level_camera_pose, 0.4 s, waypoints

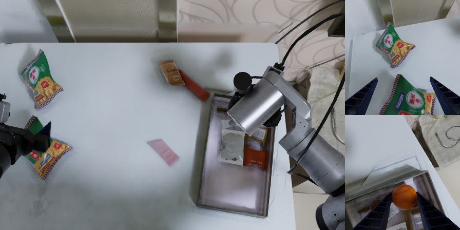R 217 997 358, 18 93 33, 87 1 -49, 50. L -344 907 308, 17 63 76, 98 0 -22, 103. Camera 1027, 0 94 33, 100 0 0
R554749339518593533587501451050 L414727327517563576598500478103

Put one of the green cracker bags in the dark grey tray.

R561734338516590540592500462050 L416726342488580558598500521103
